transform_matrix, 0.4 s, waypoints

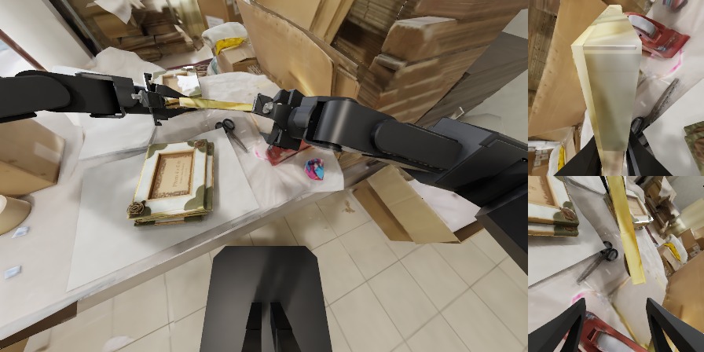R 509 12 200, 64 62 -46, 71 -25 66, 59. L 573 208 197, 46 -80 -39, -60 5 -80, 20. Base. Camera 217 24 438, 50 -1 -86, 0 -100 2
right matrix: -0.291 0.713 0.638 0.509 0.745 -0.249 0.619 0.012 0.600 0.656 -0.459 0.200; gripper: 0.059
left matrix: -0.658 -0.599 0.456 0.573 -0.597 0.046 -0.801 0.208 0.459 -0.800 -0.388 0.197; gripper: 0.020
base: 0.000 0.000 0.000

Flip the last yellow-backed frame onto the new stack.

right matrix: -0.644 0.498 0.580 0.467 0.677 0.019 0.736 0.018 0.356 0.867 -0.349 0.219; gripper: 0.060
left matrix: -0.574 -0.745 0.340 0.569 -0.479 -0.031 -0.877 0.230 0.664 -0.667 -0.339 0.215; gripper: 0.006
